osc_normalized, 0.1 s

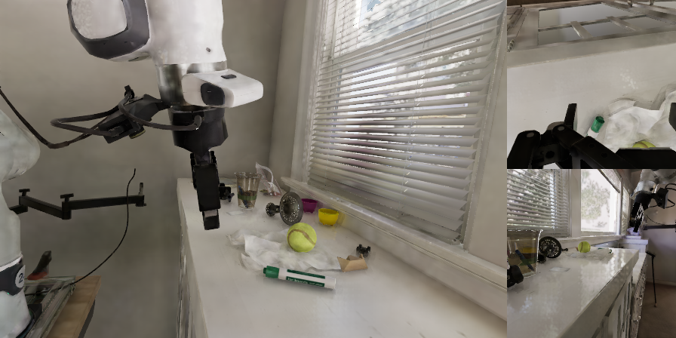R 374 -159 119, 20 23 -95, 4 97 24, 88. Camera 310 -578 246, 29 95 -13, 96 -28 9

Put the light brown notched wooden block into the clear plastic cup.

[0.092, 0.004, 0.005, -0.012, 0.015, 0.012, -0.98]
